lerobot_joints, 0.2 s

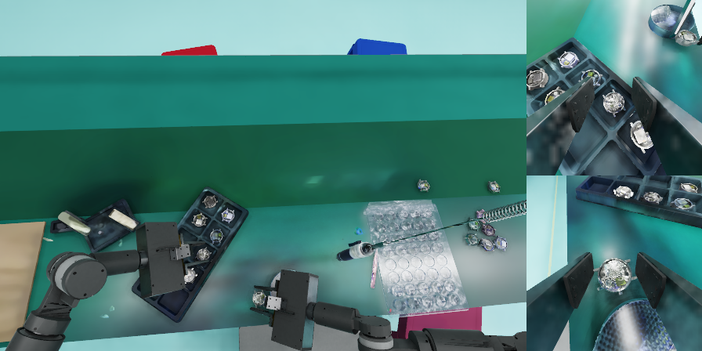R joints 147 -113 -8 57 49 -33 -163, 331 206 42, 17 70 -69, 97 -25 -1, 45. L joints -117 -46 124 -85 -88 69 68, 455 355 72, 12 -66 -74, -98 -17 -1, 40. Camera 373 240 821, 36 -8 -93, -7 -100 6
{"right_j1.pos": 146.9, "right_j2.pos": -112.9, "right_j3.pos": -8.4, "right_j4.pos": 57.1, "right_j5.pos": 49.1, "right_j6.pos": -33.3, "right_j7.pos": -163.1, "right_grip.pos": 52, "left_j1.pos": -116.7, "left_j2.pos": -46.4, "left_j3.pos": 123.7, "left_j4.pos": -85.3, "left_j5.pos": -88.2, "left_j6.pos": 68.9, "left_j7.pos": 67.7, "left_grip.pos": 47}

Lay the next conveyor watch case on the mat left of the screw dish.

{"right_j1.pos": 150.0, "right_j2.pos": -112.7, "right_j3.pos": -13.1, "right_j4.pos": 57.8, "right_j5.pos": 51.2, "right_j6.pos": -30.3, "right_j7.pos": -159.2, "right_grip.pos": 35, "left_j1.pos": -116.7, "left_j2.pos": -46.4, "left_j3.pos": 123.7, "left_j4.pos": -85.3, "left_j5.pos": -88.2, "left_j6.pos": 68.9, "left_j7.pos": 67.7, "left_grip.pos": 46}
